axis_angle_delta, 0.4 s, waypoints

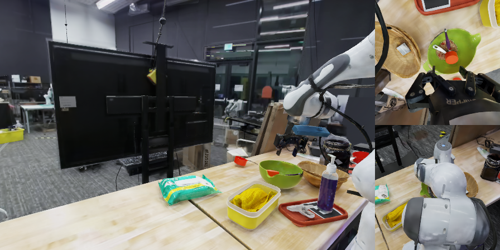R 378 -275 148, 21 -6 -98, 54 84 6, 76. Camera -20 613 429, 79 -59 -18, -60 -80 3

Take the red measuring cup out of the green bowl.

position: 2.4 3.1 -0.3; rotation: 0.31 0.24 -0.92 6.0; gripper: 7.5
